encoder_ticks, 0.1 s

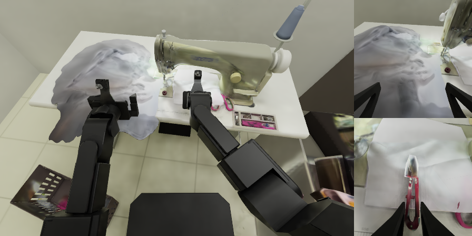R joints -20 -2 35 -74 -8 -36 52, 617 -53 45, 64 -3 -77, -4 -100 1, 22. L joints -4 -4 1 105 5 -1 -33, 557 218 142, 93 -3 -37, -2 -100 2, 99. Torso joints 38. Base. Camera 220 23 580, 50 0 -87, 0 -100 0
1822,2031,2442,1203,1953,1640,2644,22,2004,2000,2055,3239,2109,2040,1674,99,38,0,0,2048

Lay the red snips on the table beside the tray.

1823,2032,2444,1193,1953,1636,2651,17,2004,2000,2055,3239,2109,2040,1674,99,38,0,0,2048
